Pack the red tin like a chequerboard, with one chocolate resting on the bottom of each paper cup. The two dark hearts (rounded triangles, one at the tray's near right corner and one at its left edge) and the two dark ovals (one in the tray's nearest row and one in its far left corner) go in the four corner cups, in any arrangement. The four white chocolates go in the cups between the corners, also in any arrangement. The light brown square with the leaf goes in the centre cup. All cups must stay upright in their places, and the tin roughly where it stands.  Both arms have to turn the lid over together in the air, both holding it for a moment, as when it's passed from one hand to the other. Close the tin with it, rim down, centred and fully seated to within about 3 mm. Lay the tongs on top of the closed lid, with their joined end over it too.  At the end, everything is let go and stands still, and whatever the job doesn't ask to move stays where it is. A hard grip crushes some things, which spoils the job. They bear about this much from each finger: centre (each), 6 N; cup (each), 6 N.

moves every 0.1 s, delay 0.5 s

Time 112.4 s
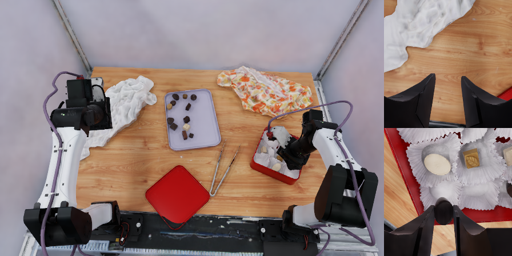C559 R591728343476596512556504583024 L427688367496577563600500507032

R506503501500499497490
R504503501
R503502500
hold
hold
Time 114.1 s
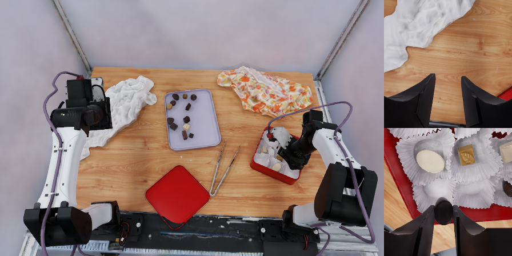C559 R593731343479597509555504583024 L427688367496577563600500507032

R498507498496500501490
R499506498496500501490
R499506498496500501490
R499505498497500501490
R499503498
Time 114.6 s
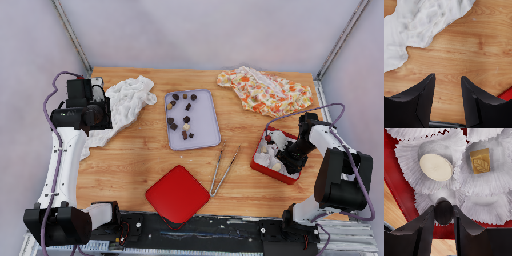C559 R593737341476597499555514582024 L427688367496577563600500507032

hold
hold
hold
R499500498
R499500498
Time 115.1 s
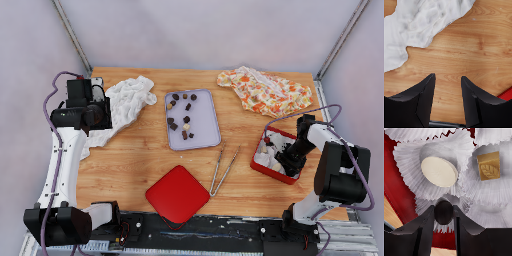C559 R592740340475597494555519582024 L427688367496577563600500507032

R499500498
hold
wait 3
R499499500499500500514
R499499500499500500506
hold
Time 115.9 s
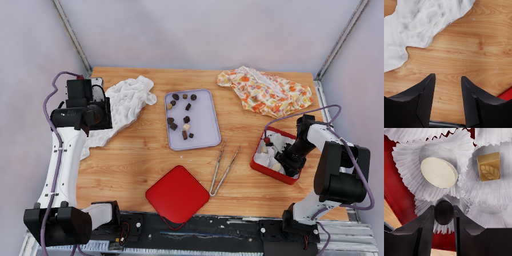C559 R592740339475597494555519582024 L427688367496577563600500507032

hold
hold
hold
hold
R501488505506501499500
R502476511513501498500
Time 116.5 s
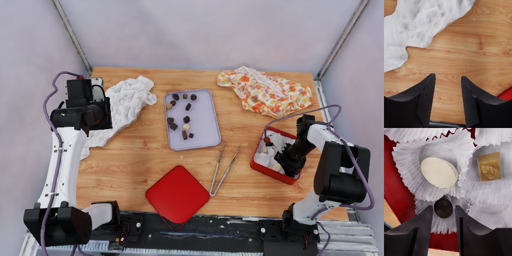C559 R592740339475597494555519582029 L427688367496577563600500507032

R502458516518501497500
R502443520521500496500
R486442524516500499507
R471448526510501501507
R458469523504501503500
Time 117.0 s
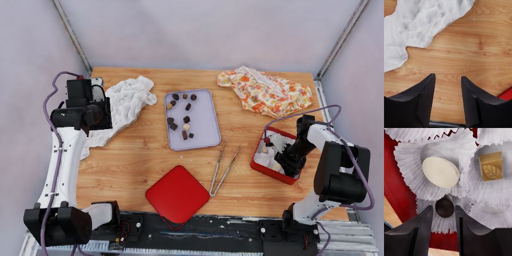C559 R592739340476597496555518582029 L427688367496577563600500507032

R452486519502502505495
R454499518500504505494
R465502516501505505495
R464499522504505505500
R462497528507505505500
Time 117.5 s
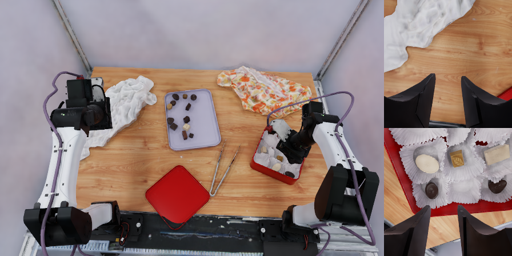C559 R588719350479596516553498585036 L427688367496577563600500507032

R455496533508504505500
R461497531508504505500
R461498531508504505500
R460498532508505506500
R454497535509504506500
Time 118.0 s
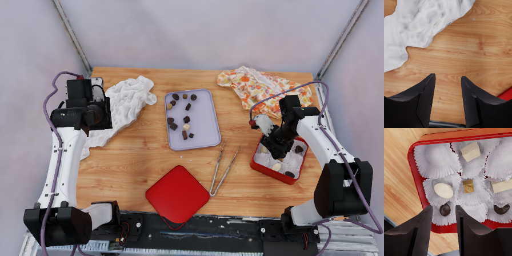C559 R574720352476596512553503584030 L427688367496577563600500507032

R460498532509503505500
R460498531509504506500
R459498532509504506500
R453498535509504506500
R459498532509503505500
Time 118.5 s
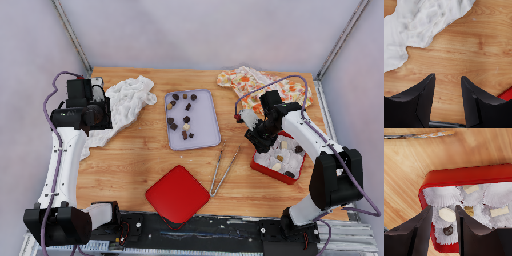C559 R560721359472595514554503584030 L427688367496577563600500507032

R459499532509503505500
R459498532509504505500
R453498536510504506500
R459498532510503505500
R459498531510503505500
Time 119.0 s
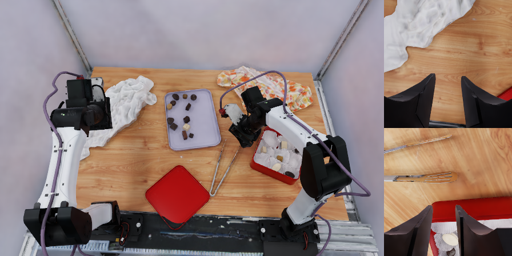C559 R546724366469594516554504584030 L427688367496577563600500507032

R458497532510504505500
R451497536510504506500
R457497532509503506500
R457498530509503506500
R457497530509503506500
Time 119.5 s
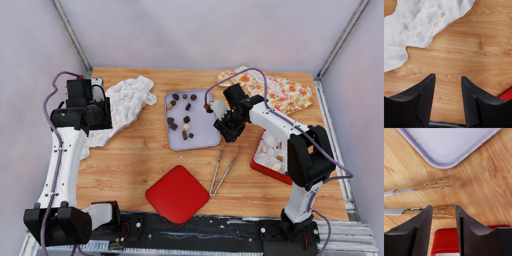C559 R534726372466592519554503584030 L427688367496577563600500507032

R451496534510503507500
R456496530510503506500
R457498528509503506500
R458497528509503506500
R456495531509503507500
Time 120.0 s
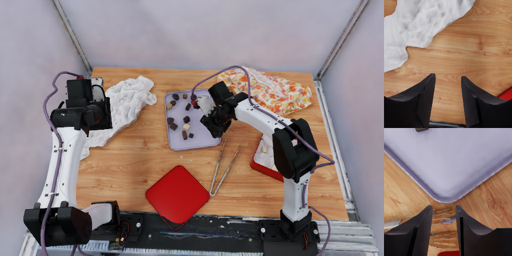C559 R521728380464591522555502583030 L427688367496577563600500507032

R458496528509503507500
R468495521508503506500
R472493519507503505500
R474491519507502505500
R474491520508502505500
